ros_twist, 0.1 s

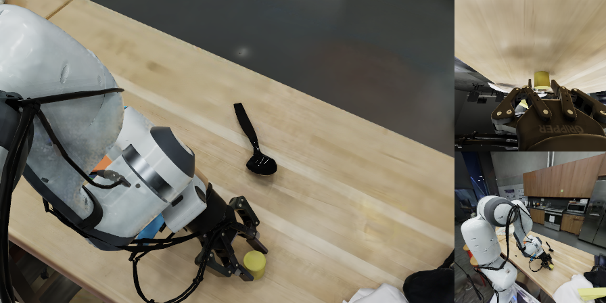R 324 -236 28, -6 -71 -70, 100 -9 0, 54. Camera -100 -360 897, 57 23 -79, 38 -93 0

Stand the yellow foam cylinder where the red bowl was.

twist: {linear: {x: 0.004, y: 0.055, z: 0.188}, angular: {x: 0.02, y: 0.02, z: -0.01}}
gripper: {position: 0.088}
